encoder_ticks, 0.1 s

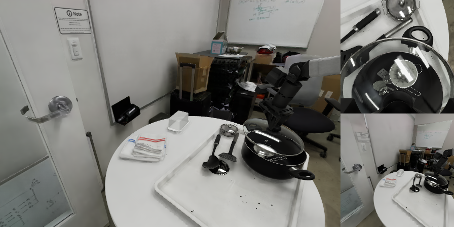R joints -21 137 116 -53 0 -1, 458 -174 199, 26 -10 -96, -34 -94 0, 42. Camera 346 590 579, 62 -64 -46, -71 -70 1
1813,3608,3367,1450,2050,2040,42

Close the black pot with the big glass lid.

1813,3601,3307,1482,2051,2033,0
